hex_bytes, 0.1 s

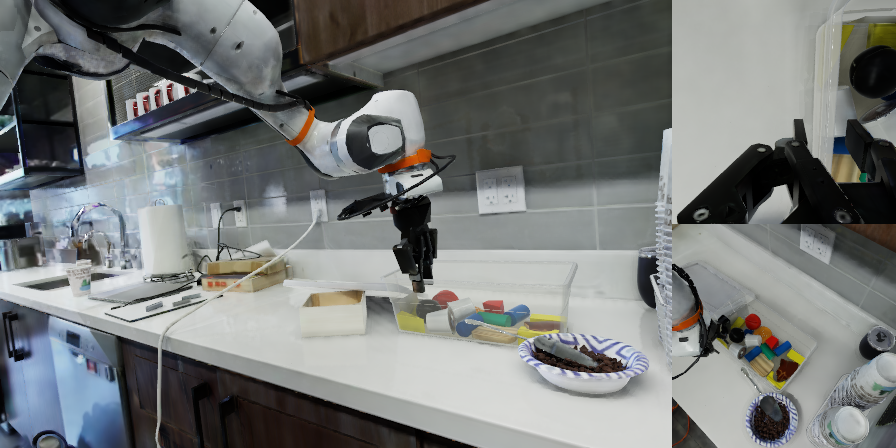R 147 170 722, 9 99 9, 60 -12 79, 36. Camera 279, -1 6 100, 100 10 0

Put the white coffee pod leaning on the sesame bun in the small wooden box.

7F185A7A08037C2769694
